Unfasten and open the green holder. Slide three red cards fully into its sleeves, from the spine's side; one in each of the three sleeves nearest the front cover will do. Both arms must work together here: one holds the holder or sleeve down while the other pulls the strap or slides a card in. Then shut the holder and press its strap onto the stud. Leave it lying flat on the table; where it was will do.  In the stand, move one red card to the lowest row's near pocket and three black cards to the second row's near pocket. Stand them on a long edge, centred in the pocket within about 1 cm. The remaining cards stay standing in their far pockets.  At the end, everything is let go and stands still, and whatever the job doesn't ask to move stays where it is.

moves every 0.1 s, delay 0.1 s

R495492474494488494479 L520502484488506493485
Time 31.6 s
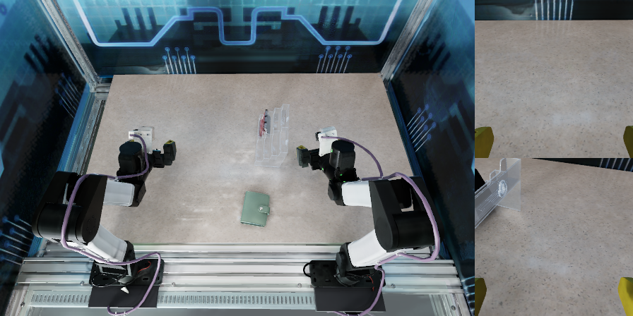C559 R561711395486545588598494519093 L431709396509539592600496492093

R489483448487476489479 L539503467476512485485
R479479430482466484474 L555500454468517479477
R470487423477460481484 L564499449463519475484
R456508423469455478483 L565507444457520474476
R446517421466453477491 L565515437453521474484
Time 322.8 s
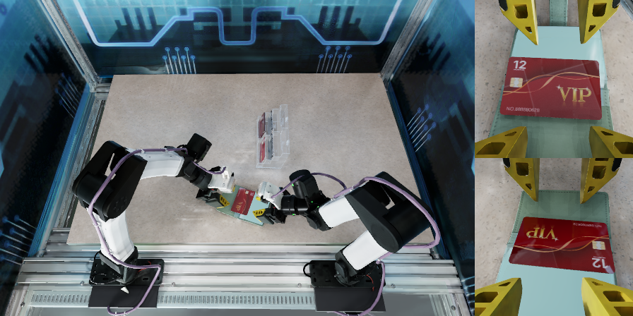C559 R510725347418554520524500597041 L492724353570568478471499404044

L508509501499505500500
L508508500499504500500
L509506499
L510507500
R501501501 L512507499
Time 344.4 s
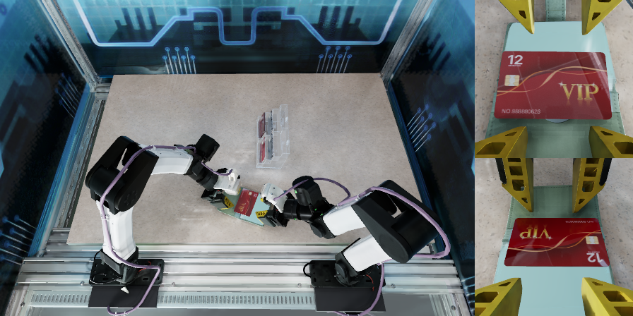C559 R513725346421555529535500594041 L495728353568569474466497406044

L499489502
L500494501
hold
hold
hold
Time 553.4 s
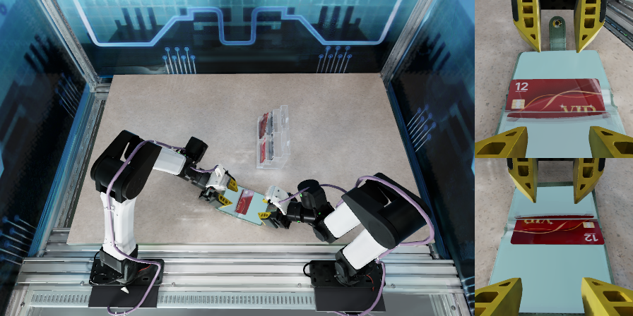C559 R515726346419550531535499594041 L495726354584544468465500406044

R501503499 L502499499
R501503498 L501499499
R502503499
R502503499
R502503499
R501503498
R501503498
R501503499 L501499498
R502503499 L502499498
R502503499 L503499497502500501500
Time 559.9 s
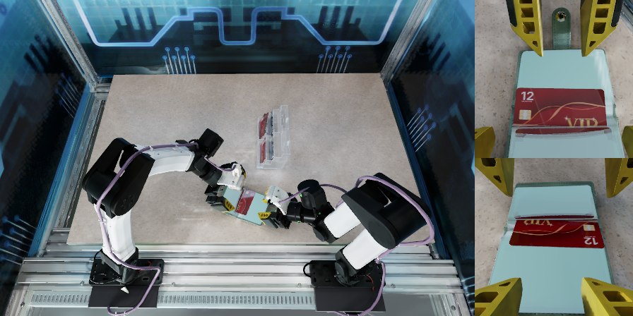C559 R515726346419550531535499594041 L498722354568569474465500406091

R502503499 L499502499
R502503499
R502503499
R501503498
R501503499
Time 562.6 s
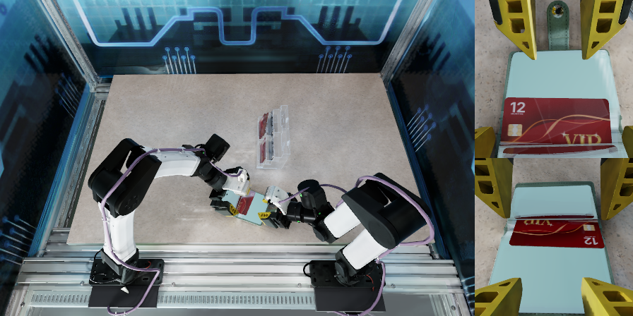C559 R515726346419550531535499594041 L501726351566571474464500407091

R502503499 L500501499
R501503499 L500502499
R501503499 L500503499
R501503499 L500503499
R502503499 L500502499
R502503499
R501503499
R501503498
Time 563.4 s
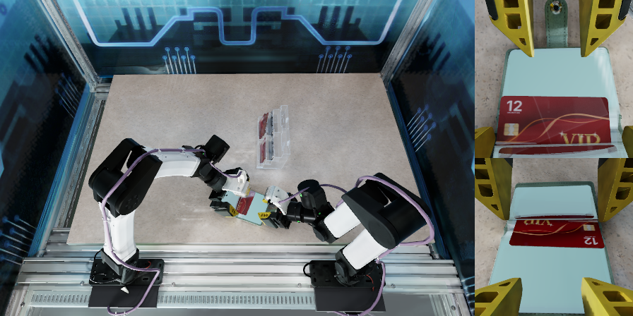C559 R515726346419550531535499594041 L501727351566571474464499407091

R501503499
R502503499
R502503499
R501503499
R501503499 L500501500
R501503499 L500502500
R502503499 L500502500
R502503499
R502503499
R501503498
R501503498
R501503499
R502503499
R502503499
R502503499 L500501500
R501503499
R501503499
R501503499
R502503499
R501503499
R501503499
R501503499
R502503499
R501503499
R501503498 L500501500
R501503498 L500502500
R502503499
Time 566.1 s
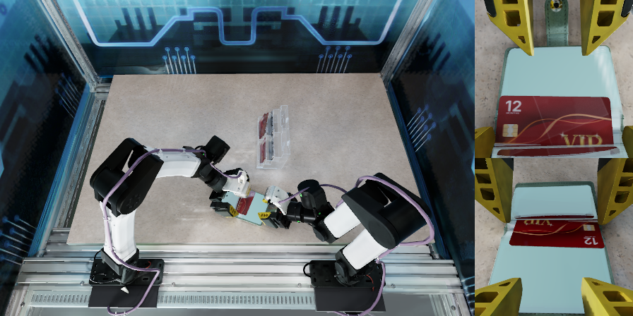C559 R515726346419550531535499594041 L501727351566571474464499407091

R502503499
R502503499
R501503499
R502503499
R501503499
R501503499
R501503498
R502503499 L500500500501500500495
R502503499 L500501500501500500495
R502503499 L499500500501500500495
R501503498 L499500499501500500495
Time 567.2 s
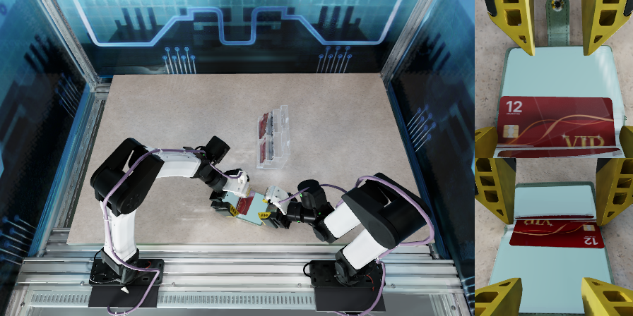C559 R515726346419550531535499594041 L502728351566570474464500407087

R501503498 L499500500501500501495
R501503499 L499500501501500501495
R502503499 L499500501501500501495
R502503499 L499500501501500501495
R502503499 L499500500501500501507
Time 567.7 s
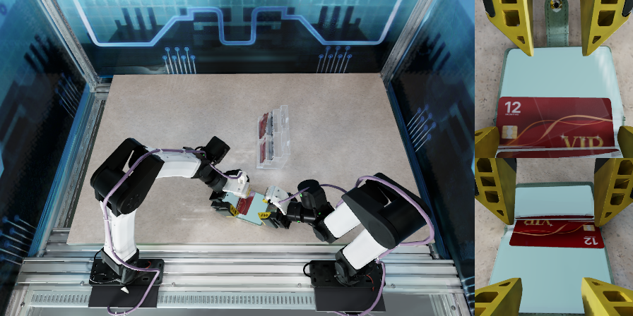C559 R515726346419550531535499594041 L502728351566570474464500407085

R501503499
R501503498
R501503498
R502503499
R502503499
R502503499
R501503498
R501503499
R501503499 L500499500500499501500
R502503499 L501499499
R502503499 L502498499500498500500
R501503499 L502498499
R501503498 L502498498
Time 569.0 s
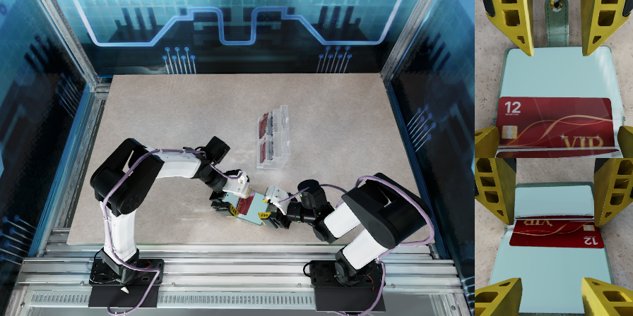C559 R515726346419550531535499594041 L502728351566570474464500407085

R501503498 L502499499
R502503499 L502499499
R502503499 L502499499
R502503499 L502499499
R501503498 L502499499
R501503499 L502499499
R501503499 L502498499
R502503499 L503498498
R502503499 L504498498500498500500
R502503499 L504497498
R501503499 L504497498
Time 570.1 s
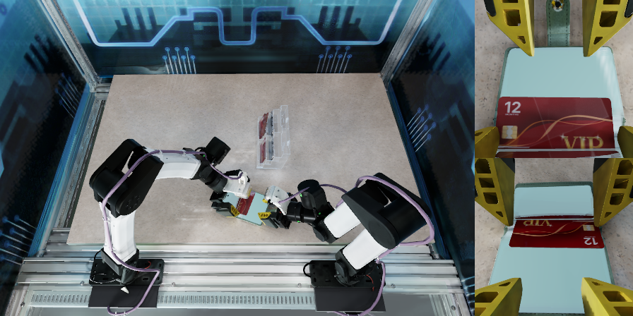C559 R515726346419550531535499594041 L502728351566571476466500406085

R501503498 L503498498
R501503499 L503497498
R501503499 L503497499
R502503499 L503497498
R501503499 L503497498
R501503499 L503497498
R501503499 L503497499
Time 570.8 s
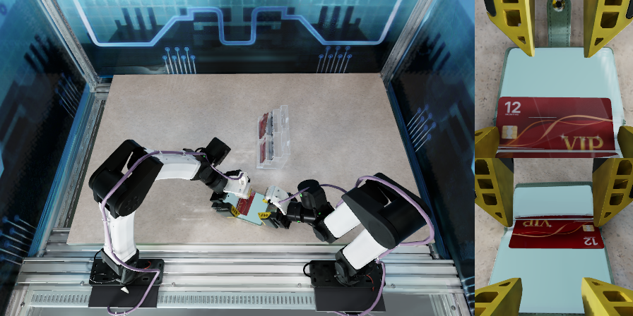C559 R515726346419550531535499594041 L502728351566571476466500406085

R502503499 L503497499
R502503499 L503498499
R501503499 L504497498
R501503498 L504497498
R501503498 L505496498
R502503499 L505496498
R502503499 L505496498
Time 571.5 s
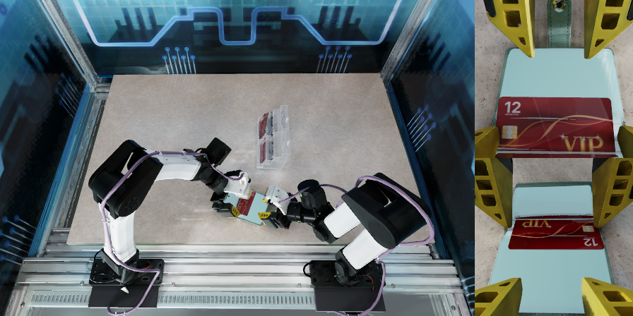C559 R515726346419550531535499594041 L502728351565572477467500406085

R502503499 L505496498
R501503499 L505496499
R501503498 L505496499
R501503499 L505496499
R502503499 L505496499
R502503499 L504496499
R501503498 L505496499
R501503498 L506495498
R501503499 L507495498
R502503499 L507495498
R502503499 L506495498
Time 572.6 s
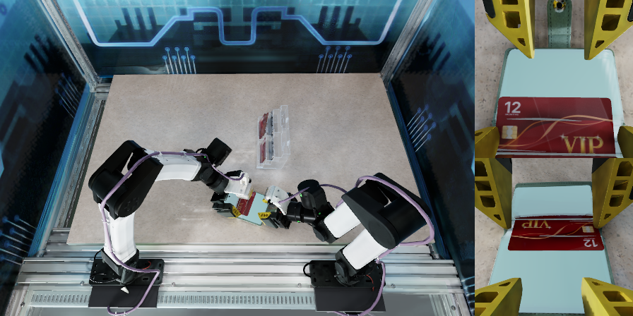C559 R515726346419550531535499594041 L502728350565572477467500406085

R502503499 L506495498
R501503499 L505495499
R501503498 L504495500
R501503499 L504495500
R502503499 L503495501
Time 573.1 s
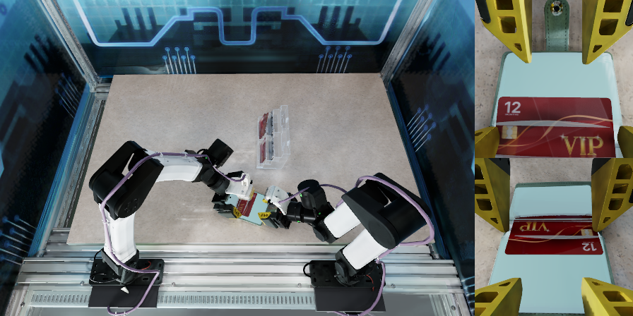C559 R515726346419550531535499594041 L503728350565573477467500406085

R502503499 L503495502
R501503498 L503495502
R501503498 L503495502
R501503499 L503495502
R502503499 L503495501
R502503499 L503495501
R501503499 L503495500
R501503499 L504495500
R501503499 L504496500
R502503499 L503496501
R502503499 L503496501
R501503499 L503496500
R501503498 L503496500
R501503498 L503496500
R502503499 L503496500
R502503499 L503496500
R502503499 L503496500
R501503498 L503496501
R501503498 L503498501
R501503499 L503499501
R502503499 L503500501
R502503499 L503500501
R502503499 L503500501
R501503498 L503500501
R501503498 L503500501
R501503499 L503500501
R502503499 L503499501
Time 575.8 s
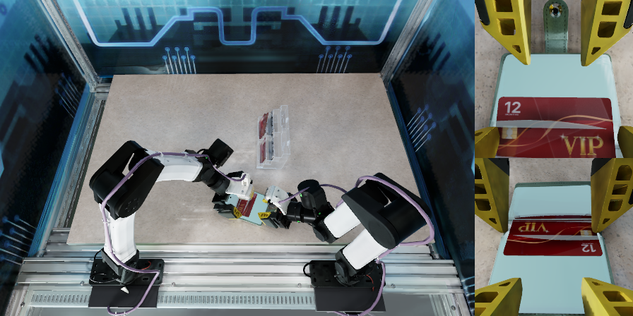C559 R515726346419550531535499594041 L503728349565572476466499406085

R502503499 L502499502
R501503499 L502499502
R501503498 L500501502
R501503499 L499502502502500499500
R502503499 L499502502
R502503499 L500502501
R502503499
R501503498 L500502501
R501503498 L499502501
R501503499 L499502501
R502503499 L500502501
R502503499
R501503498 L499502501
R501503498 L498503501
R501503498 L496504500503499499500
R502503499 L497504500503500499500
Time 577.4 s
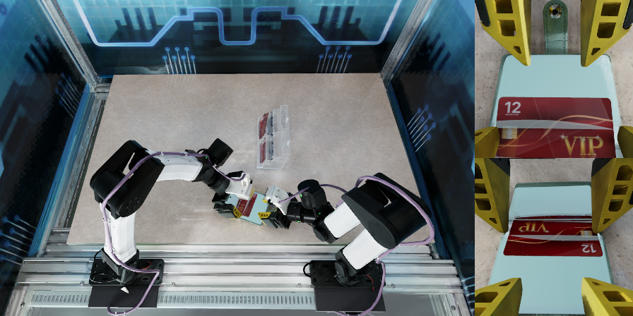C559 R515726346419550531535499594041 L503728350566571475466499406085

R502503499 L497504499
R502503499 L496504500503499501500
R501503498 L496504500503499501500
R501503498 L496504501503499501500
R501503498 L496504501503499501500
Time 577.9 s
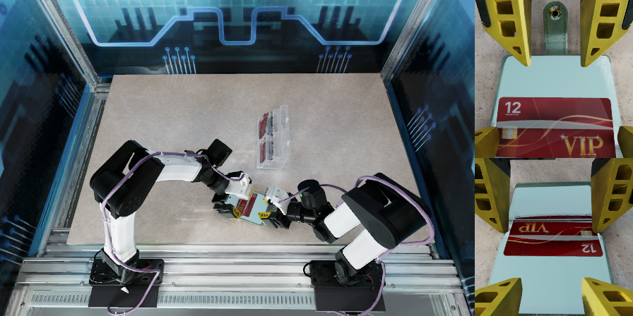C559 R515726346419550531535499594041 L503728350567570475466500406085

R501503499 L496504501503499502500
R501503499 L496504501503499503500
R501503499 L496504501503499503500
R501503499 L496504501503499503500
R502503499 L494504501502499504500
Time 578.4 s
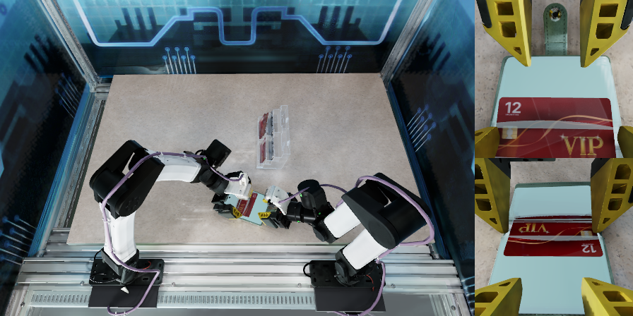C559 R515726346419550531535499594041 L503728350569569475466500406085

R502503499 L493503502502499504500
R501503498 L493503502502499504500
R501503498 L493503501502499504500
R501503498 L493503500502499504500
R502503499 L494503500502499504500
R502503499 L494503500502500504500
R501503499 L493503501502499504500
R501503498 L493503501502499504500
R501503498 L494503500501499504500
R501503498 L494503500501500504500
R502503499 L494503500501500504500
R502503499 L494503500501500504500
R502503499 L495503500501500504500
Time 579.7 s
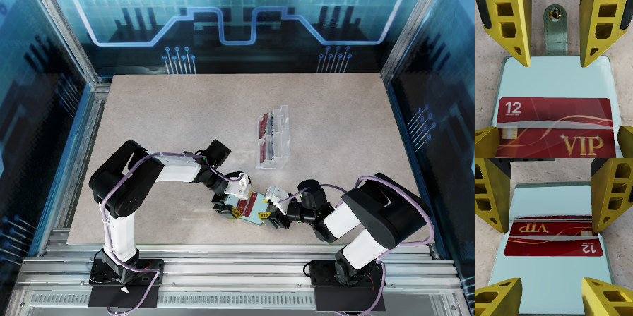C559 R515726346419550531535499594041 L503727350568569476466501406085

R501503498 L495504499500499503500
R501503498 L496504499
R501503498 L496504499
R502503498 L496504499
R502503499 L496504499
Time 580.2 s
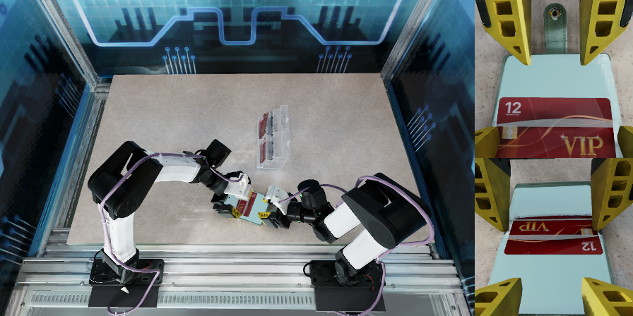C559 R515726346419550531535499594041 L503727350568570477466502406085

R502503498 L497504499
R501503498 L497504499
R501503498 L497504499
R501503498 L497504499
R502503498 L497503499
R502503499 L497503499
R502503499 L498503499
R501503498 L498503499
R501503498 L498502500499500501514
R501503498 L499502500
R502503498 L501500500
R502503498 L503498498498502500500
R502503498 L503496498
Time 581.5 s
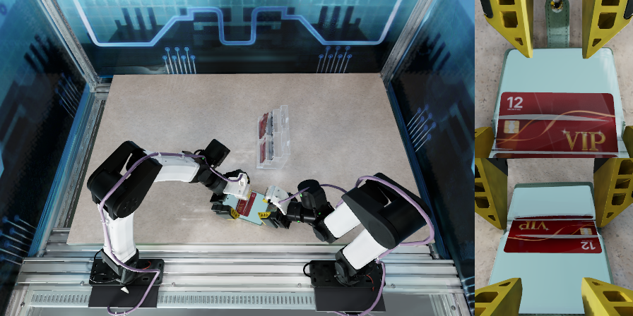C559 R515726346419550531535499594041 L502728350567571478467502406093

R501503498 L502493499
R501503498 L501492499
R501503498 L501491501
R501503498 L499490502
R501503498 L497491504
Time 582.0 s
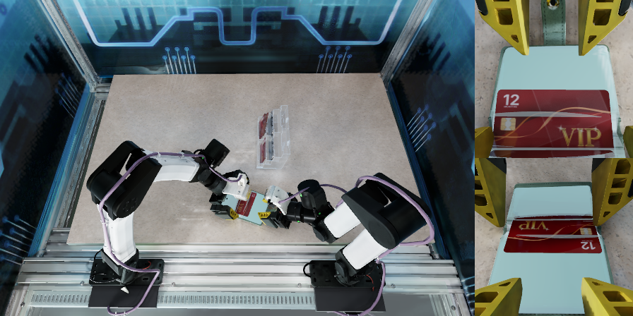C559 R515726346419550531535499594041 L501728350566572477466502406093

R502503499 L498491503
R502503499 L498492503
R501503498 L498492503
R501503498 L499493503497500499500
R501503498 L501493502497500499500
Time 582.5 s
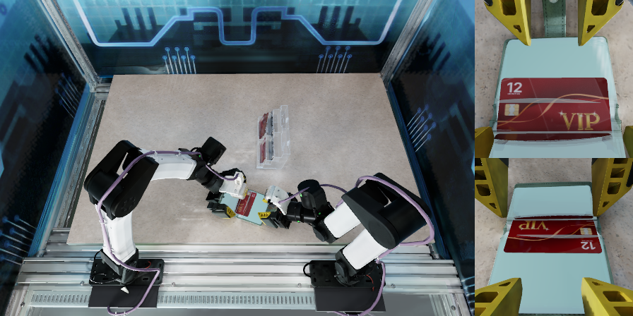C559 R515726346419550531535499594041 L499727351566572478466502406093

R502503498 L503493501497500499500
R501503498 L504493500497500498500
R501503498 L504493500497500498500
R501503498 L505493500
R502503499 L506494500
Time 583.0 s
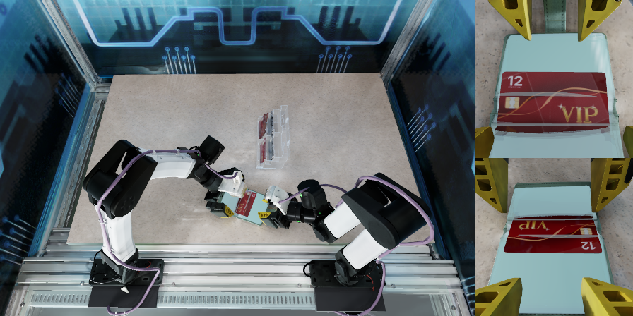C559 R515726346419550531535499594041 L498727351565572477466500406093

R502503499 L506494501499501497500
R501503498 L506495500500501497500
R501503498 L505497499
R501503498 L503498498
R502503499 L503499499
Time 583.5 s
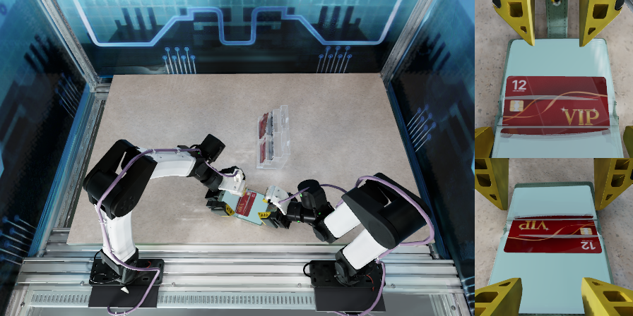C559 R515726346419550531535499594041 L498726352566572476466500406093

R501503498 L503499499
R501503498 L502500500
R501503498
R502503499
R502503498 L503501500
R501503498 L506501499
R501503498 L506501499
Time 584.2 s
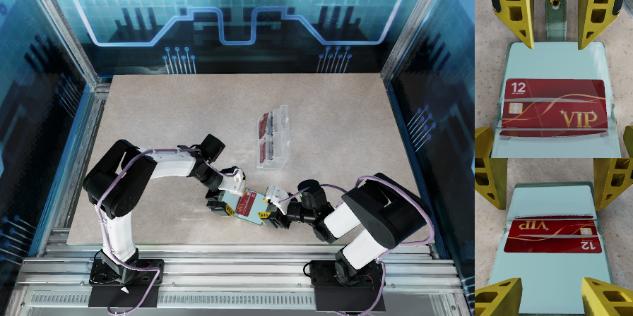C559 R515726346419550531535499594041 L499725351566571476466499406093

R501503498 L507501499501501500500
R501503498 L507502499
R501503498 L506504501
R502503498 L505506502
R502503499 L503506503
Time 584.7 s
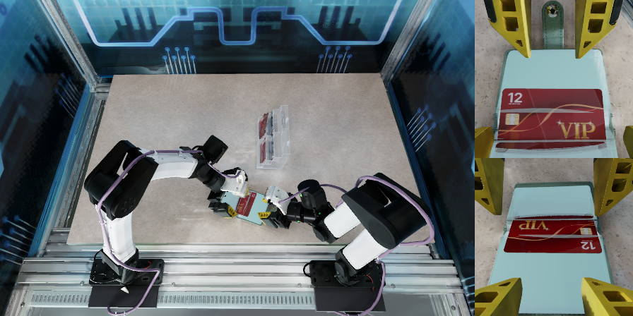C559 R515726346419550531535499594041 L500725350566570475465499406093

R501503498 L502506502
R501503498 L502506502
R501503498 L502506501
R502503498 L501507501
R501503498 L501506501
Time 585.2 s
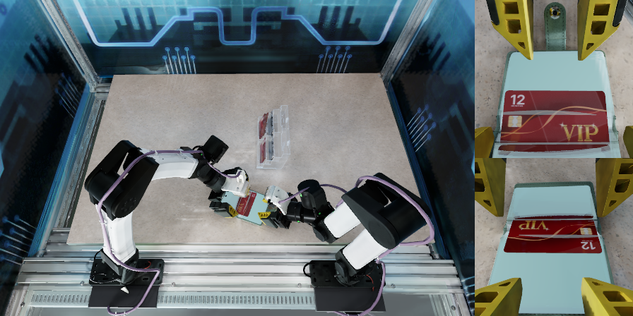C559 R515726346419550531535499594041 L501725351567570475465500406093

R501503498 L500504502
R501503498 L500502502
R502503498 L500501502
R502503499
R502503498
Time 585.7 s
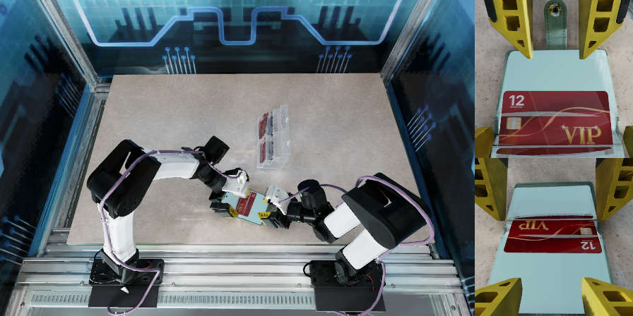C559 R515726346419550531535499594041 L501726351567570475465500406093

R501503498
R501503498
R501503498
R501503498
R501503498
R501503498
R501503498 L500502500
R501503498 L500502500
R502503499 L500503500
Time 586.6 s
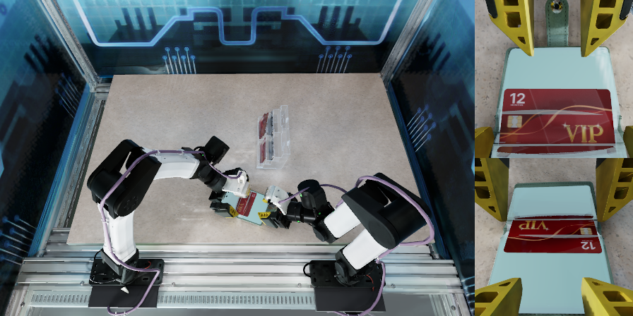C559 R515726346419550531535499594041 L501727351566571476466500406093

R502503499
R502503498
R501503498
R501503498
R501503498
R501503498
R501503498
R501503498
R502503498
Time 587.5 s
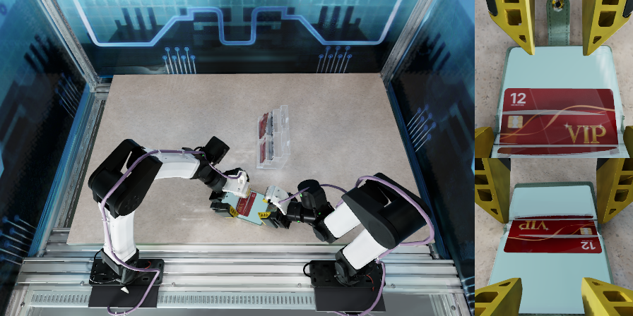C559 R515726346419550531535499594041 L501727351566571476466500406093

R502503499 L499501498
R502503498 L499501498499501500495
R501503498 L499501498499501500495
R501503498 L499501498499501500495
R501503498 L499500498499501500495
R501503498 L499500498499500500495
R501503498 L499500499499500500495
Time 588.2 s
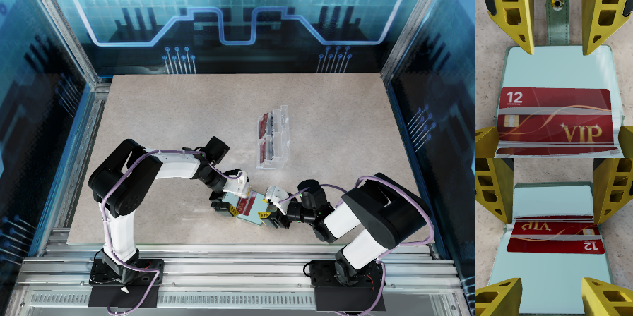C559 R515726346419550531535499594041 L501727351566571476465500406086

R501503498 L500500499499500500495
R501503498 L500500499499500500495
R502503498 L500500499500500500507
R502503499
R502503498
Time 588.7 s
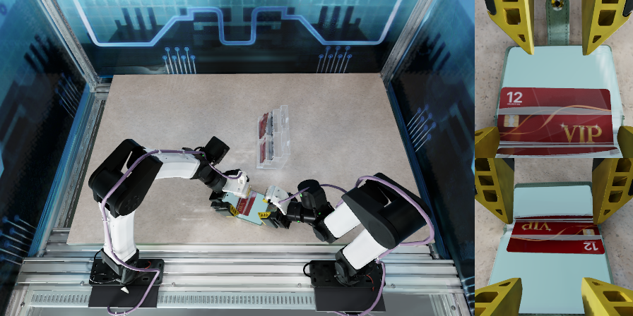C559 R515726346419550531535499594041 L501727351566571476465500406084

R501503498
R501503498
R501503498
R501503498
R501503498
R501503498
R501503498
R501503498 L501500499
R502503499 L502500499
R502503499 L502500499
R502503498
R501503498
R501503498
R501503498
R501503498
R501503498
R501503498
R501503498
R501503498 L502499500
R501503498 L503499499
R502503498 L503499499
R502503499 L504499499
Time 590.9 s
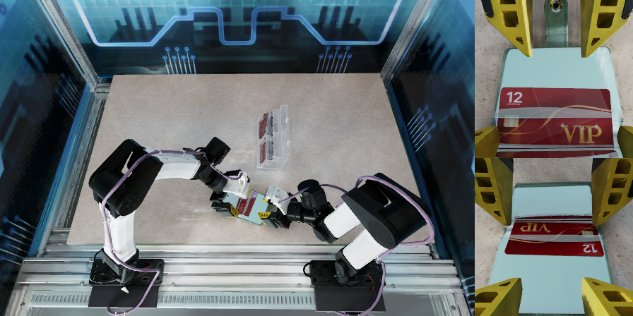C559 R515726346419550531535499594041 L502728351566571475465500406084

R502503499 L503499499
R501503498 L502499500
R501503498 L502499500
R501503498 L502499499
R501503498 L502499500
R501503498 L502499500
R501503498 L502499500
R501503498
R501503498 L502498499
R501503498 L503497499500499499500
R501503498 L503497499
R501503498 L502497499
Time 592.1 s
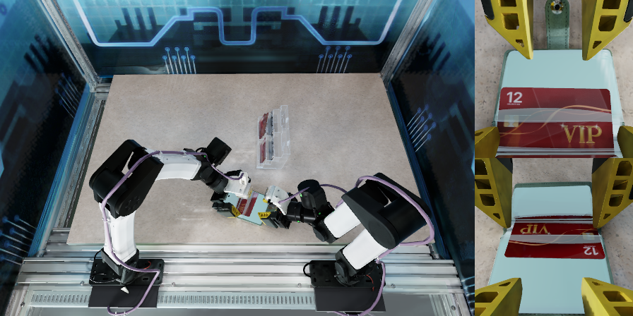C559 R515726346419550531535499594041 L502728351566571476466500406084

R501503498 L502497499
R502503498 L502497499
R502503498 L501497499
R502503498 L501497499
R501503498 L501497499
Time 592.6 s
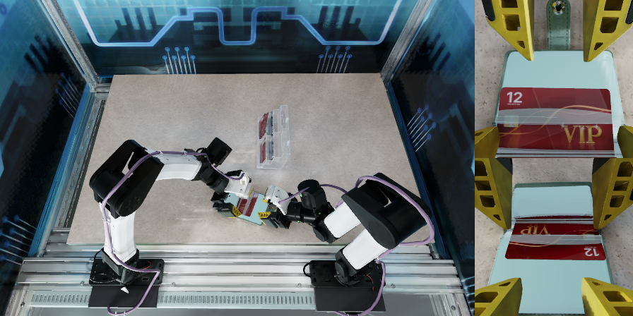C559 R515726346419550531535499594041 L503728350566571476466500406084

R501503498 L501497499
R501503498 L502497499
R501503498 L503496498
R501503498 L502496498
R501503498 L502496498
R501503498 L502496499
R501503498 L502496498
R502503498 L502496498
R502503499 L502496498
R502503499 L502496499
R501503498 L502496499
R501503498 L502496499501500499514
R501503498 L501496499
R501503498 L500496499
R501503498 L497497502
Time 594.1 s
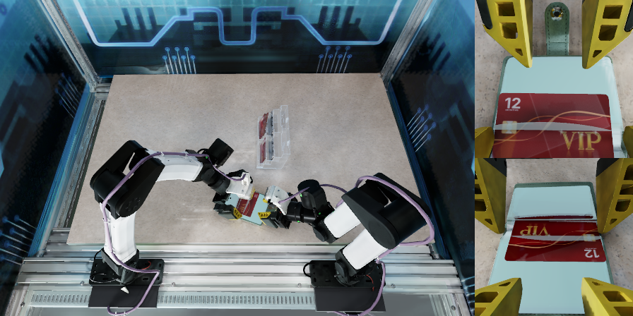C559 R515726346419550531535499594041 L504727350566571476466500406093

R501503498 L495495503
R501503498 L494493503
R501503498 L491493504500500500500
R501503498 L490493504
R502503498 L488493505
R501503498 L486493506
R501503498 L488492505
R501503498 L491492503
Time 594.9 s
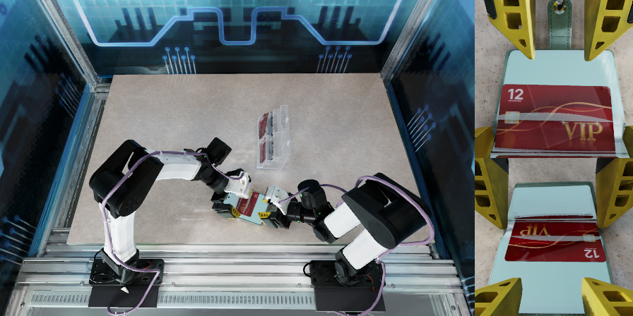C559 R515726346419550531535499594041 L503728351566571476467499406093

R502503498 L493492501
R502503499 L494492501
R501503498 L494492501
R501503498 L494492501
R501503498 L496492501
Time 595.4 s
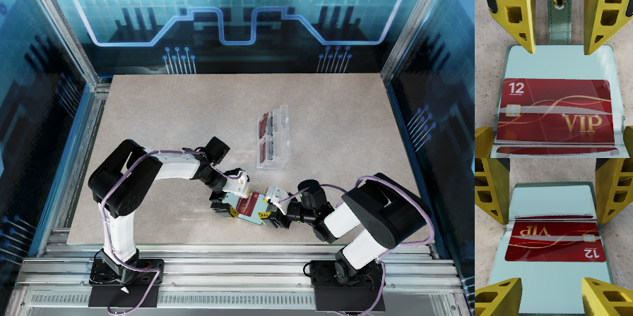C559 R515726346419550531535499594041 L501727351566572477467500406093

R501503498 L498495499
R501503498 L500497499
R501503498
R501503498
R501503498 L501499502
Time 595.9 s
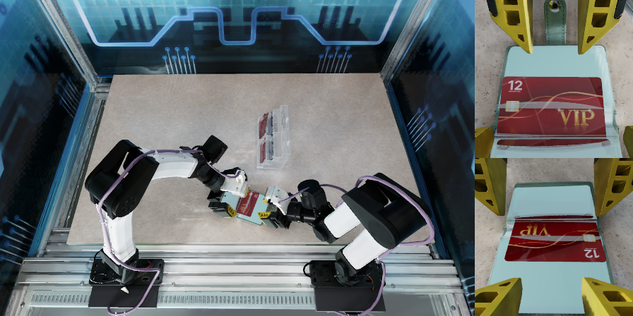C559 R515726346419550531535499594041 L500726351566571475466499406093

R501503498 L501499502
R501503498 L501499502
R501503498 L501499502
R502503498 L501499502
R502503498 L501499502
R501503498 L502499502
R501503498 L501499502
R501503498 L502499502
R501503498 L501499502
R501503498 L501499502
R502503499
R502503499
R501503498
R501503498
R501503498 L500502500
R501503498 L500503499
R501503498 L499503499
R501503498 L499503499
R501503498 L499503499
R501503498 L499503499
R501503499 L499503499
R502503499 L499503499
R502503498 L499503499
R501503498 L499503499
R501503498 L499503499
R501503498 L499503499
R501503498 L499503499
R501503498 L499504498
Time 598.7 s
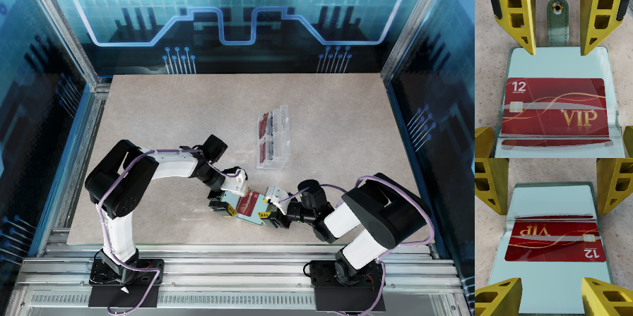C559 R515726346419550531535499594041 L500725352566571476466500406093

R501503498 L499504498
R501503498 L499504498
R501503498 L498504498
R501503498 L498503498
R501503498 L499503498
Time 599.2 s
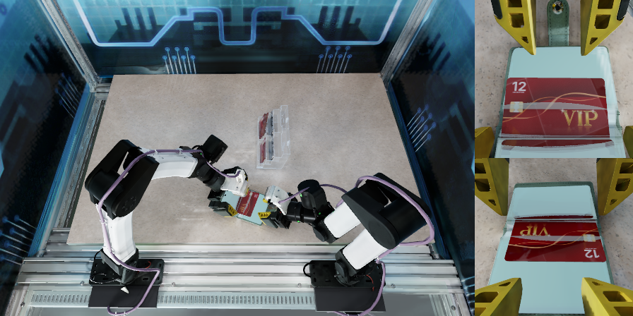C559 R515726346419550531535499594041 L500726351567571476466500406093

R501503498 L499502499
R501503498 L499502499
R501503498 L500502499
R502503499
R502503499
R501503498
R501503498
R501503498
R501503498 L500502500
R501503498 L500502500
R501503498 L500502500
R502503499 L500502500
